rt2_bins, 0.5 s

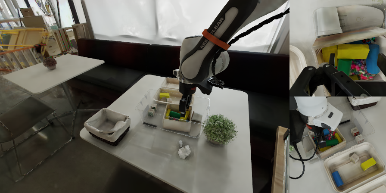R 481 -41 76, -3 6 -100, -20 98 7, 73. Camera 270 473 542, 56 -61 -56, -77 -64 -7

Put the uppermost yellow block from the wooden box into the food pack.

0 130 128 112 128 128 128 46
